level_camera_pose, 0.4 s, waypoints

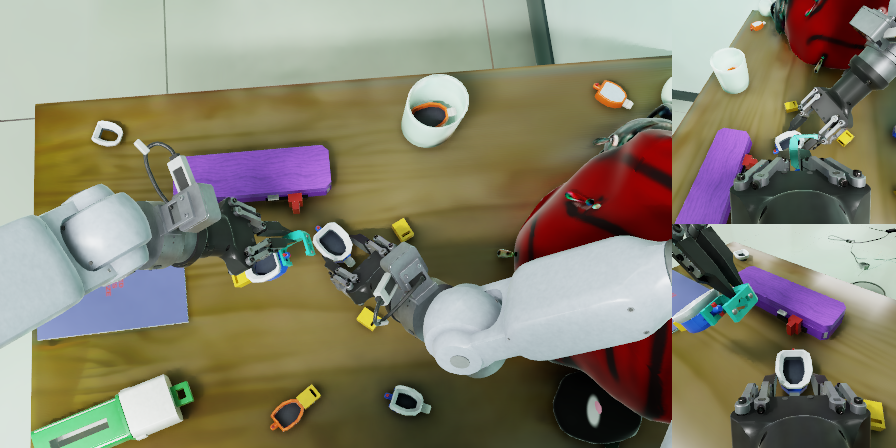R 3 1210 319, -49 70 52, 73 0 68, 44. L -60 1100 305, 62 76 19, 30 -1 -95, 11. Camera 1229, 0 96 28, 100 0 0
R501802330451570552573500568044 L485775326562576519530499405011

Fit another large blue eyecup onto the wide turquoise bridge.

R502789329442562553541467585000 L485775326563576518529499404000
